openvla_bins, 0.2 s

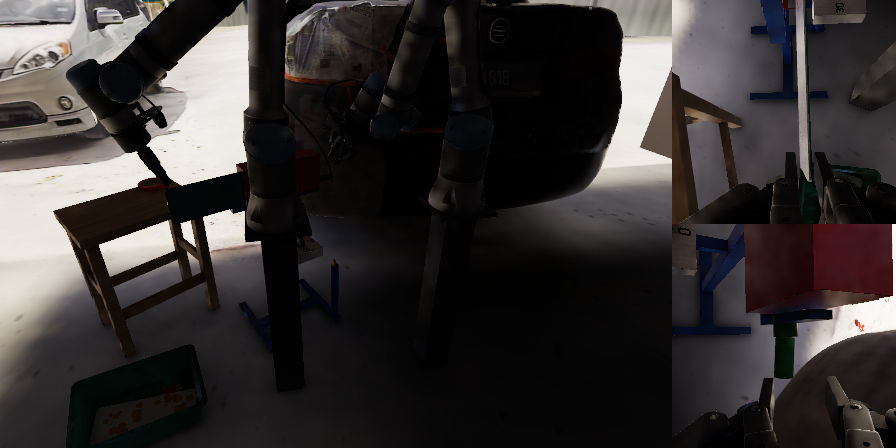R -5 -230 1342, -45 62 64, -49 -77 40, 36. L -463 -121 1053, 30 68 66, 56 44 -70, 14. Camera 1096, 0 -87 -49

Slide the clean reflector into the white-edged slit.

128 128 128 128 128 128 105 116 133 117 123 124 132 41
